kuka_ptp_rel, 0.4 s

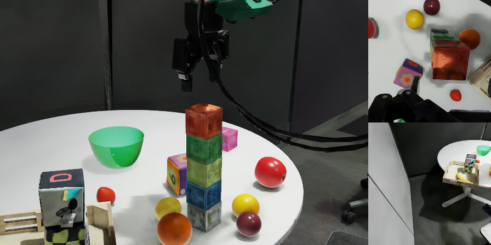R joints -7 2 -24 -125 3 129 -24, 469 -276 309, 2 0 -100, 14 99 0, 88. Camera 56 496 568, 47 -81 -36, -86 -51 0

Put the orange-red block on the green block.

PTP_REL {A1 -0.07, A2 -0.20, A3 0.13, A4 0.22, A5 -0.31, A6 -0.41, A7 0.24}
